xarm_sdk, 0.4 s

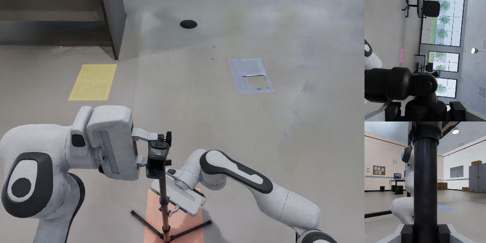R 396 87 443, -85 53 2, 53 85 1, 22. L 373 92 885, -1 -100 -3, 10 -3 99, 51. Camera 115 35 1288, 63 -1 -77, 0 -100 1
right.set_servo_cartesian([396.0, 86.8, 443.3, 24.8, -88.5, -57.0])
right.set_gripper_position(242)
left.set_servo_cartesian([372.7, 91.8, 884.7, 91.8, 5.5, -0.4])
left.set_gripper_position(558)

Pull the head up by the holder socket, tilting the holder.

right.set_servo_cartesian([394.3, 89.4, 439.7, -0.7, -89.1, -31.9])
right.set_gripper_position(0)
left.set_servo_cartesian([370.8, 87.9, 884.0, 90.9, 5.6, -0.1])
left.set_gripper_position(570)
